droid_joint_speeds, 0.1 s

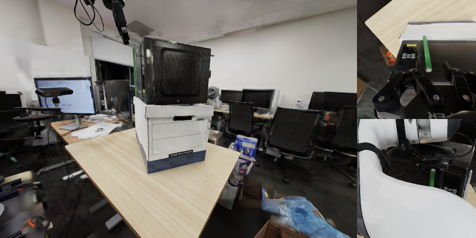R joints -12 -25 3 -104 -6 95 22, 452 -98 576, 24 -17 -96, 53 85 -2, 48. Camera 127 -601 388, 80 55 -24, 58 -82 5

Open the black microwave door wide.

[0.00, 0.03, -0.03, -0.18, 0.02, 0.16, -0.01, 0.47]
